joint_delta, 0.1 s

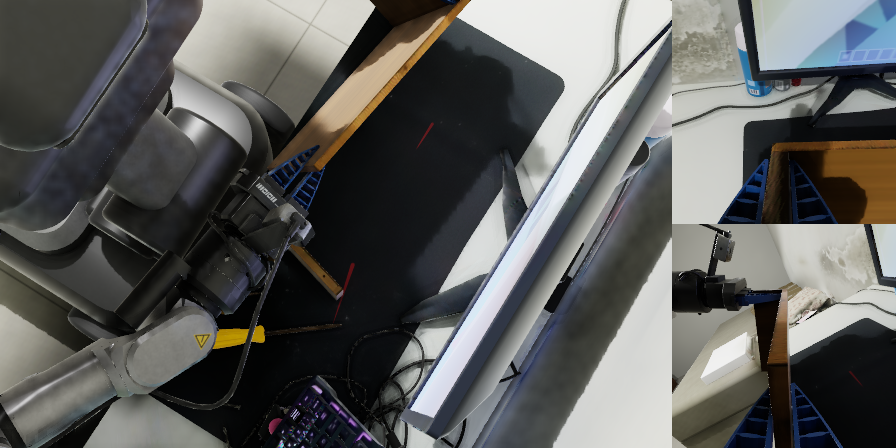R joints -22 -44 64 -104 29 -21 -9, 213 109 167, 10 99 -12, 89 -14 -44, 12. L joints 57 45 17 -127 -53 -12 -9, 252 390 186, 88 -13 -45, -14 -99 2, 16. Camera 385 -123 1209, -10 16 -98, 85 52 0

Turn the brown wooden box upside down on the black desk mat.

R390493547573458466612488 L430560431528489570477498
